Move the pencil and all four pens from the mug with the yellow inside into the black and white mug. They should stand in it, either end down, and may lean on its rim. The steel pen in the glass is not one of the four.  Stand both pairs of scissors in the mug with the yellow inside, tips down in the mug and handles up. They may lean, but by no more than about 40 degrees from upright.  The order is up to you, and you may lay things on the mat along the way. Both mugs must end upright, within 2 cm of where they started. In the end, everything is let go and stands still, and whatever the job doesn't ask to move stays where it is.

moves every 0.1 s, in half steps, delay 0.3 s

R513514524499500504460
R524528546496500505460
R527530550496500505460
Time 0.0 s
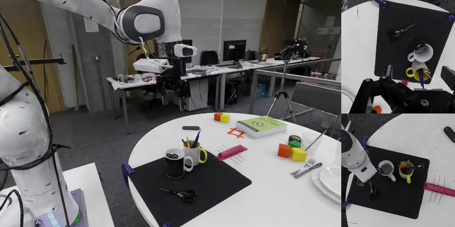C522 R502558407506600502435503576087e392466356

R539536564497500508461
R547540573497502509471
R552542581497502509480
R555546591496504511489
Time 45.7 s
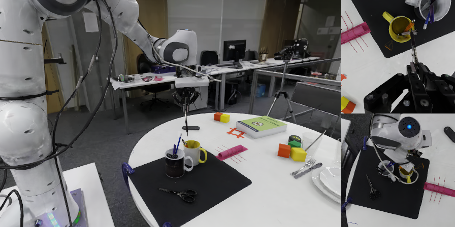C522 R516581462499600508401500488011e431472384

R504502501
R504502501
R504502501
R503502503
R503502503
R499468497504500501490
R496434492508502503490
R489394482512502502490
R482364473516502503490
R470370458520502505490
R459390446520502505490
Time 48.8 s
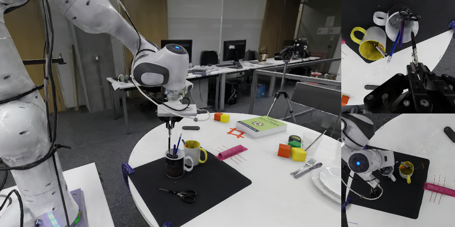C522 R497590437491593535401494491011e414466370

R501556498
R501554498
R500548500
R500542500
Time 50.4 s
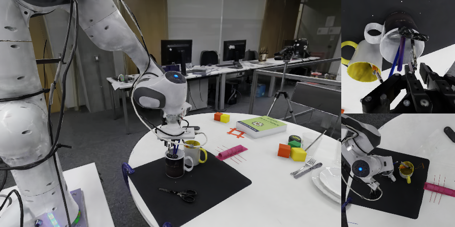C522 R496610435490593535401493491022e426469377

R500506500
R500506500
hold
hold
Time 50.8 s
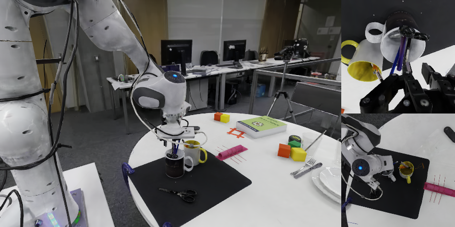C522 R496610436492594534401495490026e426469377

hold
hold
hold
hold
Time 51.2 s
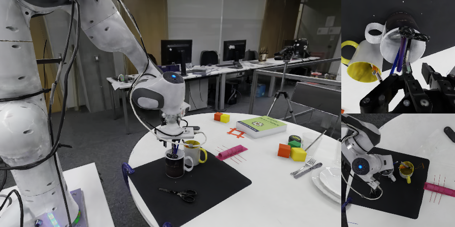C522 R496611436493594534401496490026e426469378

hold
R504466489
R506436477
R507394467
R506360458
R505342472492508497510
R507340486482516492510
R509362516473522486508
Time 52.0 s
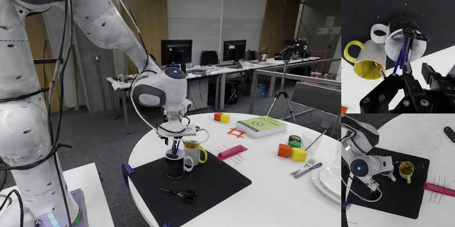C522 R498605434493594534401496491026e422468375

R512386540465526484500
R520430558465528486500
R530466565465528486500
R531490545474522491500
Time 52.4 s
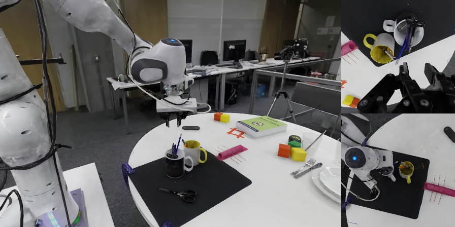C522 R501584434501596528400501498036e410465368

R538524538472522490500
R545550537470524490500
R540546526475520492500
R536560529476522490500
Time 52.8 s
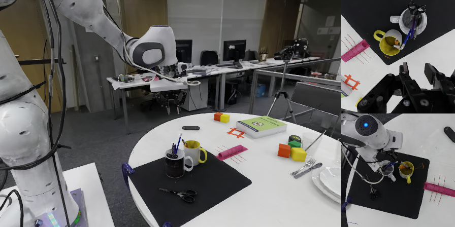C522 R502576445511598515401510509036e408466370

R538570526475524487500
R535566521475522485500
R531566519477520488500
R530560519481518489500
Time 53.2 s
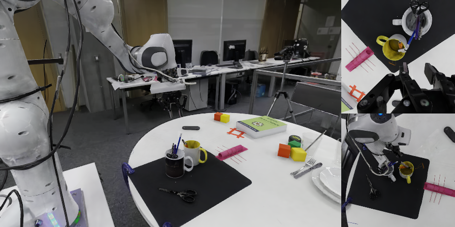C522 R506585450517598499403517518036e418468377

R527550514481516489500
R524542510482514490500
R523528506484512490500
R523520501486510491500
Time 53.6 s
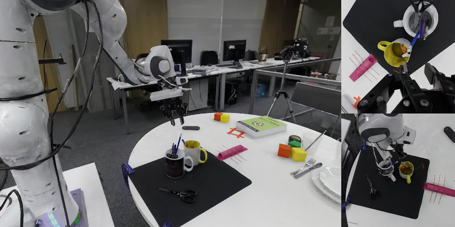C522 R507595453521597491406523524036e426470382

R524514498486510491500
R523510495486508491500
R523510495488508492500
R523510495488508492500
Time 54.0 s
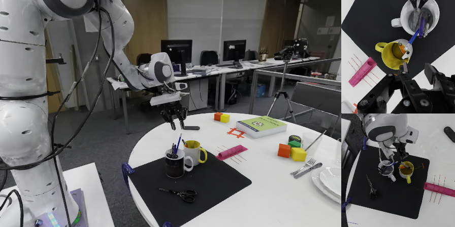C522 R508601455523596485407526527036e432473386

R523510495488508492500
R522506493488506492500
R520500492490504492500
R520496492492504493500
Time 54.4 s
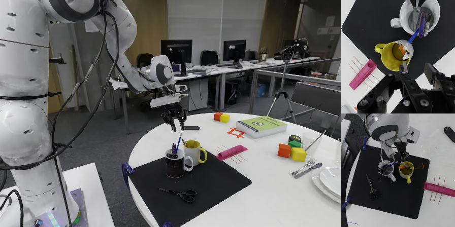C522 R508604456523596482408528528036e434475388

R520492490492504493500
R520490490492504493500
R518490489492504493500
R515492493494502494500
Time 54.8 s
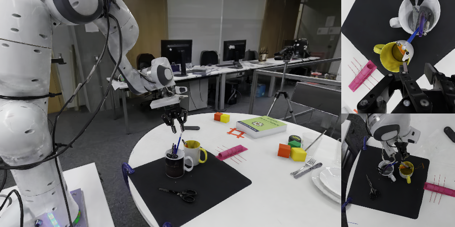C522 R508605456524595481409528529036e435476389

R510496497
R505500498
hold
hold
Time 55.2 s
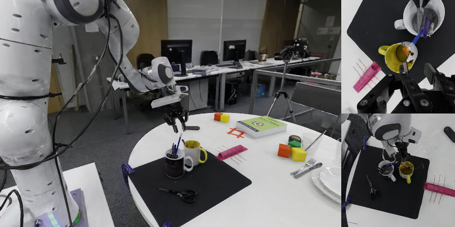C522 R510604455526594478410532529036e436476390

hold
hold
hold
R508522496
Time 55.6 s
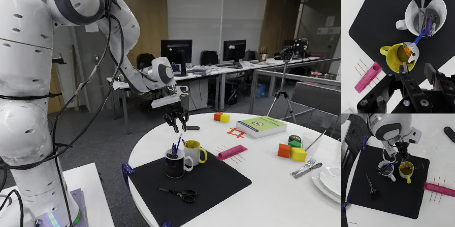C522 R511604455527594477410533529036e436477390

R515544493
R520560492
R521568495
R518562498
R515550501
R507532504
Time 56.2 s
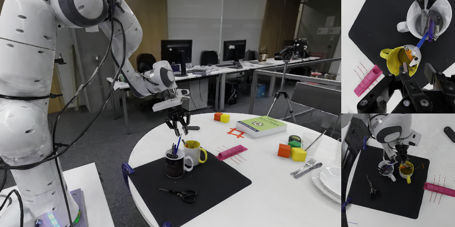C522 R513610452527593475410533529036e439478391

R501518504
R500508506
R499502508
R500500506
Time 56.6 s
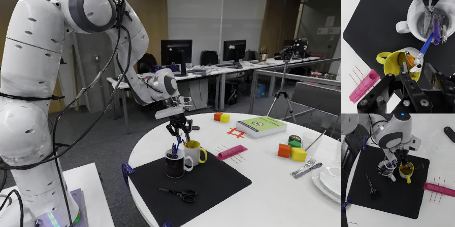C522 R514617451526593475410533529036e443481393

R500500506
R500500506
R500500506
R499502504504498501464
R497502501504498501464
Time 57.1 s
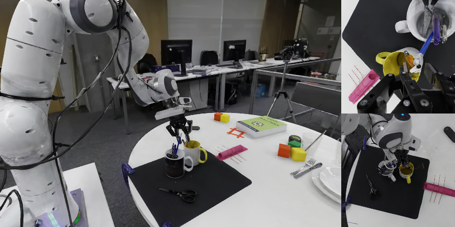C522 R514617451526593475410533529036e443481393

R496502499502500501467
R495502496501500503476
R496502494499500502485
R495500496499500502491
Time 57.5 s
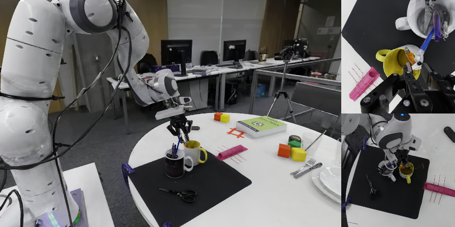C522 R515617452527594477410533529019e443481393

R495500496499500502491
R495500496499500502491
R497500497
R497500497
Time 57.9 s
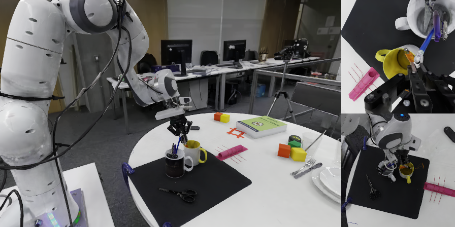C522 R515617452527594477410533529009e443481393

R497500497
R497500497
R497482490
R498466487
R502440482
R507416479
R510390478
R510376476
R517368476499494504491
R521368476497492509491
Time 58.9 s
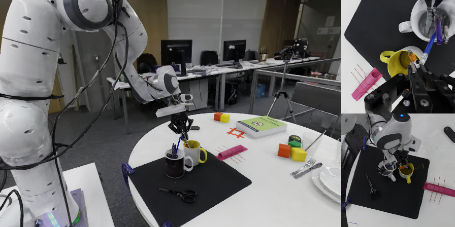C522 R516612450526594477410532529009e440479391

R533374478496486518491
R543382485494482523491
R544400494497480522491
R540418501497482522491
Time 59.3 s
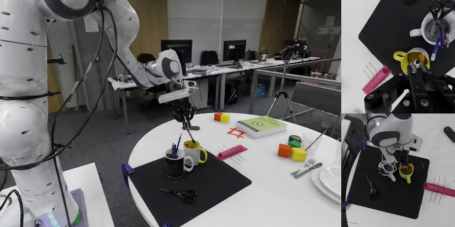C522 R519595446524595477408529527009e433474385

R527448507499488515491
R515470512499494510491
R508486513500498506491
R506492515
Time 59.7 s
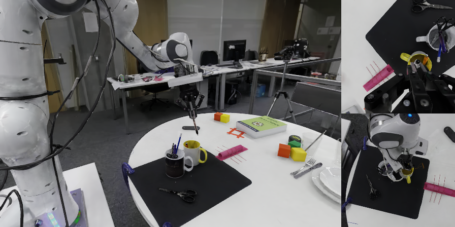C522 R525580443516596477404520518009e432472382

R507494515
R508492513
R509494511
R507496509
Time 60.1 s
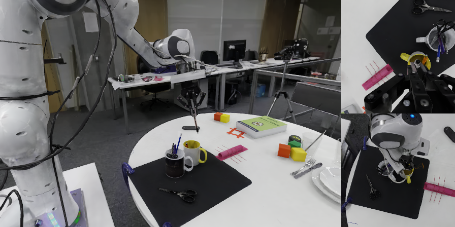C522 R524579443514596477403518517009e432472382

R505498504
hold
hold
hold
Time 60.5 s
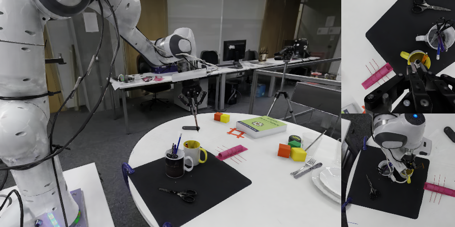C522 R525578445513597478403517517009e433473383

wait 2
R490498480497496509491
R483498463495492520491
R478498446495490532491
R477498437495488539491
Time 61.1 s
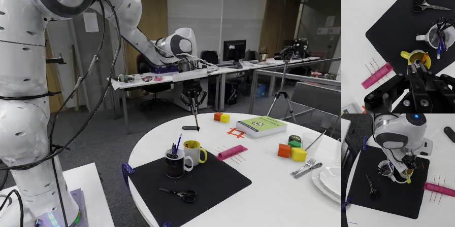C522 R526578445512597477403516516009e434473383

R472502427494486542491
R472510423494486542491
R481514445496490530491
R484522454496490530491
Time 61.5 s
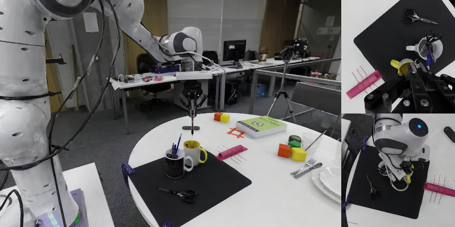C522 R521578436497597475401500511009e435473382

R485528459493490532491
R485544469495492526491
R490560480496494518491
R492578497499498510491
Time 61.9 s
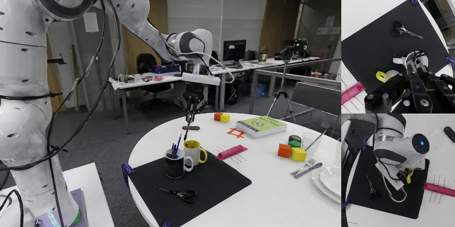C522 R517580427481594471402482505009e438474381

R494586511
R494592523
R494590530
R493568525
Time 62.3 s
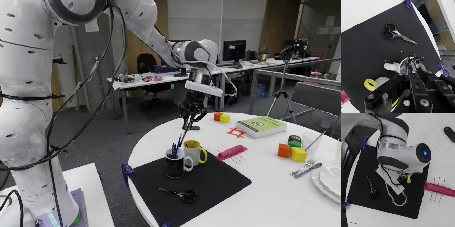C522 R514589424471591469404471502009e444478382

R494558523498504493491
R495550520496504492491
R496546518497504490491
R497542514497504490491
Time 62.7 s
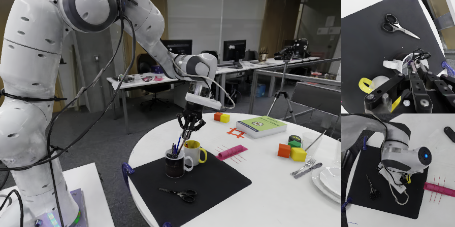C522 R513599428470590469405468500009e448481385

R498538512497504490491
R499534508496504492491
R500530506494504492491
R500528506495504490491
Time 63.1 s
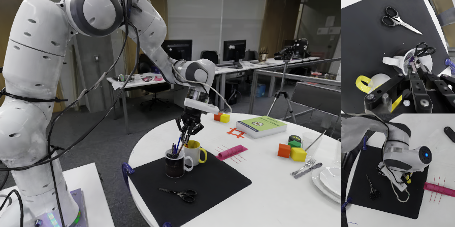C522 R512605430470590470405468500009e450483386

R502528507495502490491
R502528505497502490491
R503524503495502490491
R504520499495502490517
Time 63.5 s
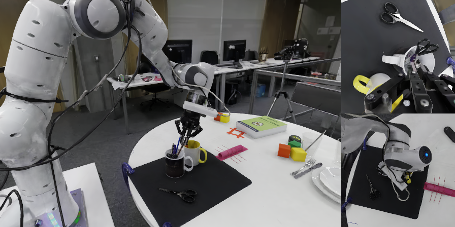C522 R511608432469590470405468501009e451484387

R505514498495502490517
R508512496495502490517
R508510496495502490508
R508510496495502490500
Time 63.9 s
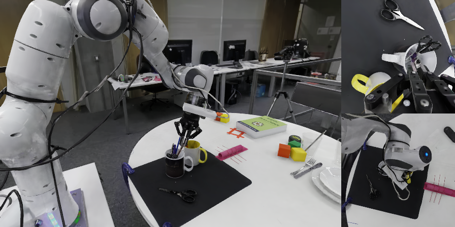C522 R510610433469590470405468501013e452485388

R506508494494502492500
R503506492496500494500
R502504494
R502500494
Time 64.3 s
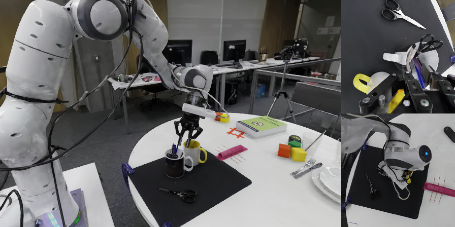C522 R511611433471591470405470502026e452485388

R501498496
R501496498
hold
hold
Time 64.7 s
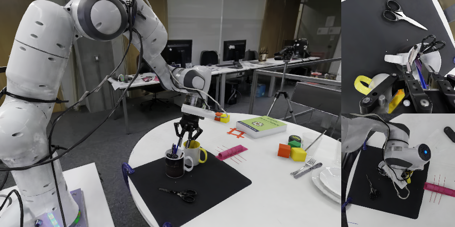C522 R511612433473591469404472502025e452485389

hold
hold
hold
hold
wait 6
